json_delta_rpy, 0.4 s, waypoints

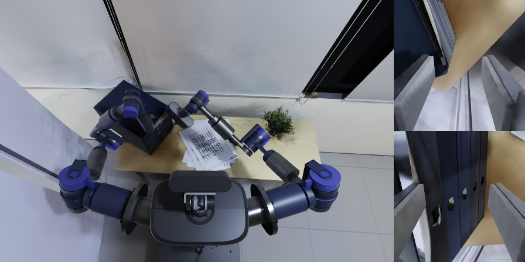R 501 155 270, 29 41 -86, -52 -69 -50, 46. L 397 269 355, 0 0 -100, -81 -58 0, 34. Camera -157 3 1420, 45 0 -89, 0 -100 -1

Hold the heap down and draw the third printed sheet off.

{"right": {"position": {"x": -50.0, "y": -221.4, "z": -133.9}, "rotation": {"roll": -12.6, "pitch": 12.9, "yaw": -15.8}}, "left": {"position": {"x": -1.9, "y": -0.3, "z": -2.1}, "rotation": {"roll": -0.1, "pitch": 0.3, "yaw": 0.2}, "grip": 0.37}}
